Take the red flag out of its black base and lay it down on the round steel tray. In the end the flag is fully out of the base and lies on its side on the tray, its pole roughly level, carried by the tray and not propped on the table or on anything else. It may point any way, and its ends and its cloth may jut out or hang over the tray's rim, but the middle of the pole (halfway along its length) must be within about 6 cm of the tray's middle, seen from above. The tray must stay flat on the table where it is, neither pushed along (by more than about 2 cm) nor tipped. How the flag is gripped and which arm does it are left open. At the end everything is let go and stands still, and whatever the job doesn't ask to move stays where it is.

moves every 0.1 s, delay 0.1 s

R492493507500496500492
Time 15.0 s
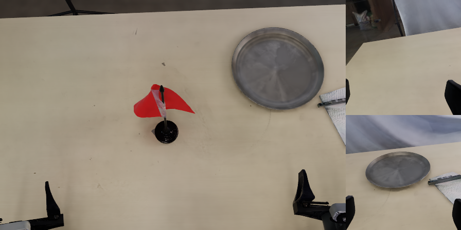C571 R578682282505530595599508493100 L419679275478523595595526516100

R485487514500491499492
R471477527501485499487
R460468538503480498491
R451469544504479498487
R446474545505479499491
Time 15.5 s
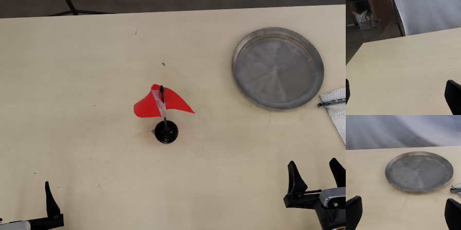C571 R567678289487533593599507511082 L419679275478523595595526516100

R443485543504481499487
R440493540504482499491
R437502535504483499486
R436507532504483499490
R436514526503484499487
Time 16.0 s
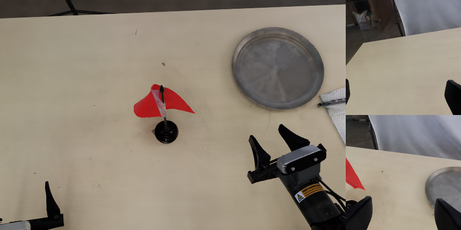C571 R543677304463533587592505538061 L419679275478523595595526516100

R437521522502485498491
R437526515503485499495
R439531511503486499500
R441536505503486499500
R443539501503487499500
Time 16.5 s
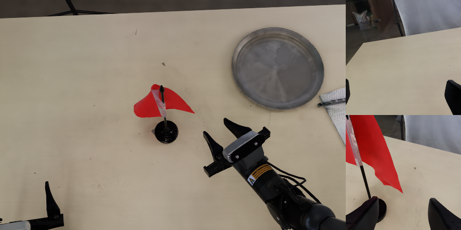C571 R518690310447536577583501556050 L419679275478523595595526516100

R453535498503489500500
R462530496503491500500
R477516498502494501500
R487505500502497501500
R494498502
